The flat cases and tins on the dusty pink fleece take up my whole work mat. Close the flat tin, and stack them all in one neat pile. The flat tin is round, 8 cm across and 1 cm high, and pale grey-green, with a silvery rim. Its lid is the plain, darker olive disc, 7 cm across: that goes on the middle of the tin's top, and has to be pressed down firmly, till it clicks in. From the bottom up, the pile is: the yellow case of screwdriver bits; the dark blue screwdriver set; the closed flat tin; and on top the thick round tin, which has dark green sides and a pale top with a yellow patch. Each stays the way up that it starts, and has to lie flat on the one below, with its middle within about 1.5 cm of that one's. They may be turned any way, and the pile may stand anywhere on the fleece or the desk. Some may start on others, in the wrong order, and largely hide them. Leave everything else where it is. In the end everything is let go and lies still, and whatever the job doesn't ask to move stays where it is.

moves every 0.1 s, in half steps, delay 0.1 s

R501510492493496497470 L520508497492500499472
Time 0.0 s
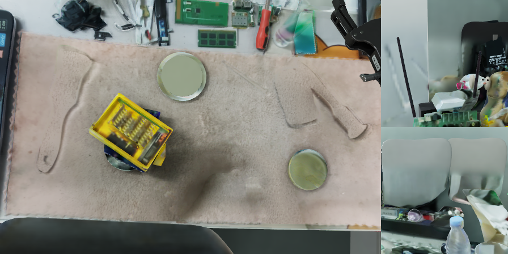C578 R584663322476527593597498525063e574655204 L419666327526529592596499473063e428656208

R502520484489492492470 L538518497486500498472
R504534471482488486480 L570532494477502497481
R504544461478486485495e555476476 L588540491471502496495e501500494
R509552452475486481500e556470472 L609542488469504496500e504500501
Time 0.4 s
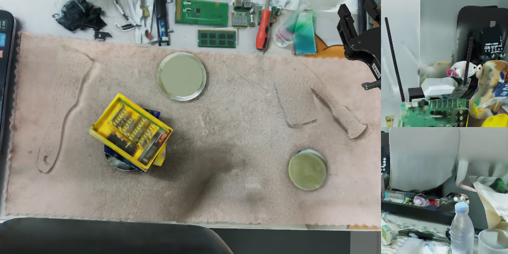C578 R584668319472537589595495532034e579653202 L429671326527540588596492474036e430656209

R512556446475486481500 L607548484470502500500
R510558444473484482500 L617548483469502498500
R510558442473484482500 L623546482467502495500e518506538
R511554440473484480500 L620544476467504497500e497502547
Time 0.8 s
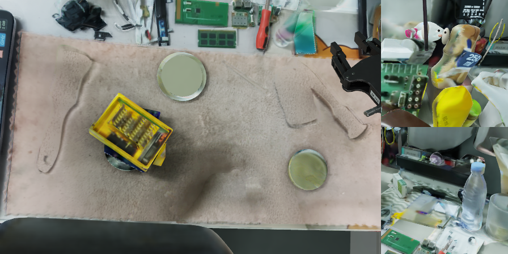C578 R586679308469555577590490543034e589648199 L452681322529558576596482477035e435657213

R511552438473484480500 L616540475470506500500
R509548436473484482500 L615538471469504498500
R509546434473484482500 L620538466467502497500e505492574
R511544434473484482500 L620536462469504496500e506488580
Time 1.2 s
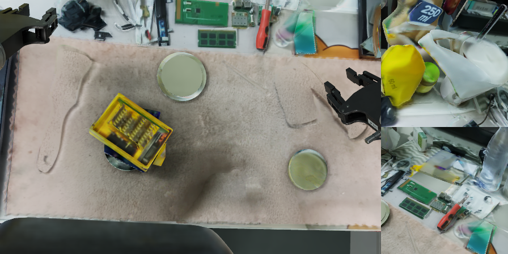C578 R587689296469573561582488555034e595644197 L477690316532573560595473482035e436657224

R511542434473484482500 L614534461469506498500
R510540432473484482500 L613532455469504498500
R510538430473484482500 L620528450469504496500e528472581
R510536430473484482500 L620526446469506494500e530466581
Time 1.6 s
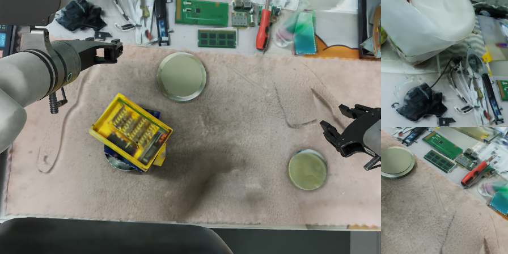C578 R589698282473586543574490566034e600640197 L500698307535584540593466489035e440653239

R510534430473482482500 L612526449469506496500
R510532432475482481500 L612526447469504496500
R510532432475484481500 L619524440469504494500
R509528440477486483500 L605520444473506494500
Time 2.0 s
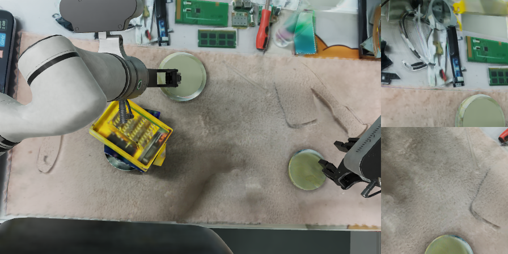C578 R590705268481595523564495576034e603637198 L523704296539590519592461497035e448646253

R507526449480486485500 L590518453475504494500
R505518467484490488500 L562514467481502497500
R503512479489492492500 L541508478488502498500
R503504493495496495500 L519504489494502499500
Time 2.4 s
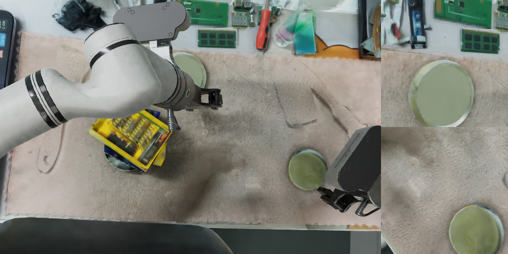C578 R591710258489599508558500582034e604636199 L538708288542591503591458502035e456639260

L508502497e501490510
hold
hold
hold
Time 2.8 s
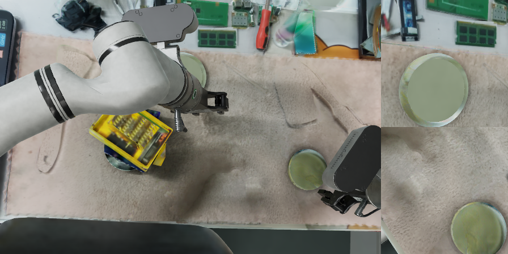C578 R592710258490599507557500582034e604636200 L540709287542591501591458502035e457637262

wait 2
R510506497 L498504502
R517508491 L498506500
R517508489 L498506500
R507508495 L500508500e488484518
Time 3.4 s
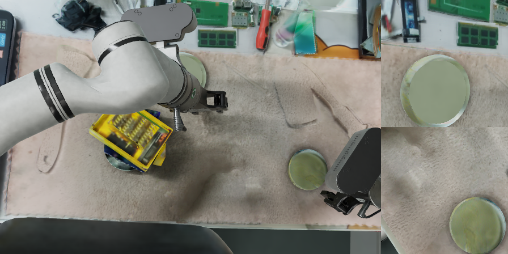C578 R593711257490599507556500583034e604636200 L540709287542591502591458502035e457637262

R502510500 L500510498e487480522
R500512498 L499508504
R500514498 L500510502
R500512498 L502510500
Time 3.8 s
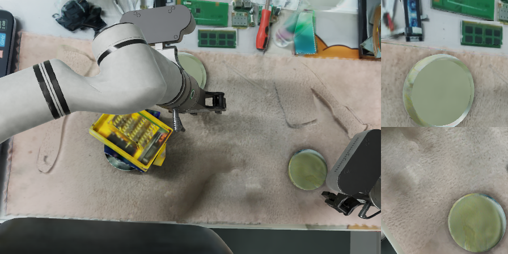C578 R594713257491599507556500583034e604636199 L539711287542591502591458503035e455634265

R500510498 L501510496e494486513
R500508498 L501508496e492480517
R500508498 L499504504
R500508498 L500506502
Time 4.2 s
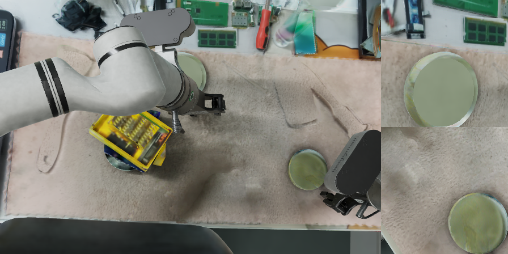C578 R594714257490599507557500582034e604636199 L540713287542591501591458502035e455632266

R500508498 L500508498
R500506498 L502504498e497490508
R499504496 L501502496e497488508
R499502496 L501502496
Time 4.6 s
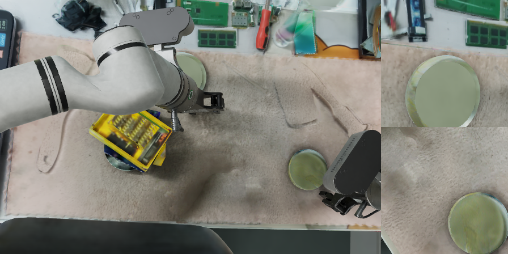C578 R594715257490599507557500582034e603637199 L539714288542591502591458502035e455631267

L501502496
L501502496
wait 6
R500502498
R500504498 L500504498
R500506498 L500506498
R500506498 L502506498
R500506498 L502506498e499486510
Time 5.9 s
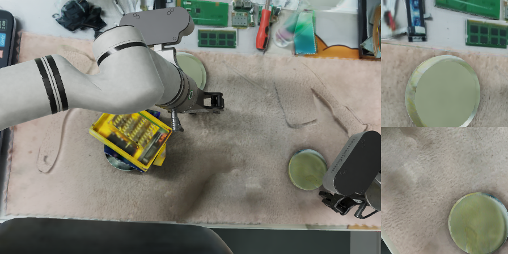C578 R594716257490599507557499582034e603637198 L539714288542591502591458502034e455630268

R500506498 L501506496e499488508
R500506498 L502504498
R500506498 L502506498
R500506498 L501506496
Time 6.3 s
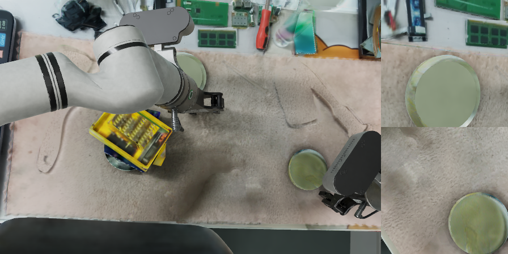C578 R594716257490599507556499583034e603637198 L539714288542591502591458502034e455629269

R500506498 L501506496
R500506498 L502504498
R500506498 L502504498
R500506498 L501506496
R500506498 L501506496
R500506498 L502506498
R500506498 L502506498
R500506498 L501504496
R496500501 L501496496
R492496503 L502488498
R489498506 L500490498
R485498510 L497494507
R480498515 L499498506e498482512
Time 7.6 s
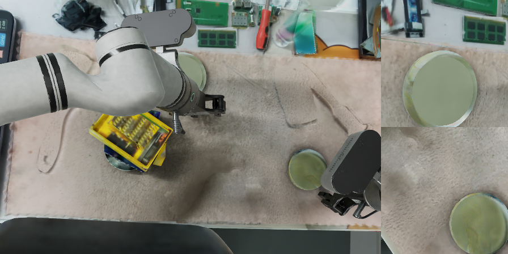C578 R594716257491599506557500582034e603637199 L540713286542591501591458502034e455628269

R473500520 L499498504e498480512
R460500530503496504500 L499496508
R449498540503494504500 L499496506
R431498553505490505500
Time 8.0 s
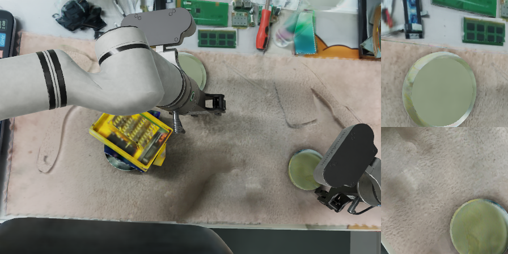C578 R591716258493600504557500582033e602639202 L540712287542591501591458502034e454626271

R427498555505488505500
R500500500500500500500
R500500500500500500500 L500500500
hold
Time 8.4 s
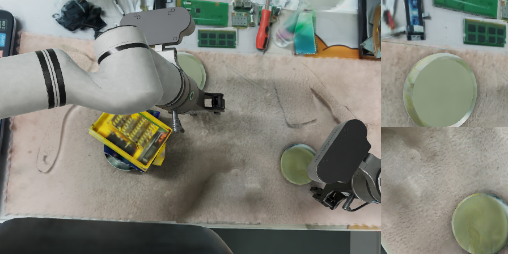C578 R590715258493600503556501583032e602639204 L539713287542591501591458502034e454626271

R501498508
R501498508
R499498508
R499498508
R502494514501496496500 L502500500
R503492518503492492500 L502498500
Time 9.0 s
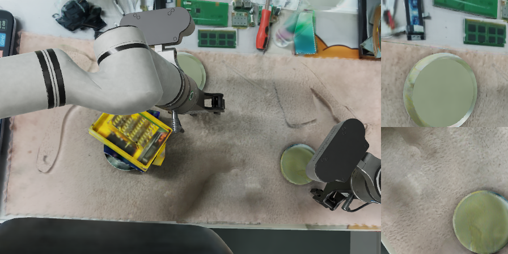C578 R590716258495600502557502582032e602640205 L539713287542591501591458502034e454626271

R496494517503494495500
R492498513
R490500512
R487500510 Le501484508
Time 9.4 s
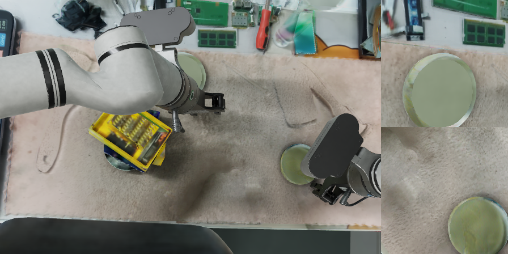C578 R590715261497600503554499584032e602640208 L540712287542591502591458502034e454626271

R485500510 Le501482510
R484500514
R469498525500498500500
R458498532500496500500
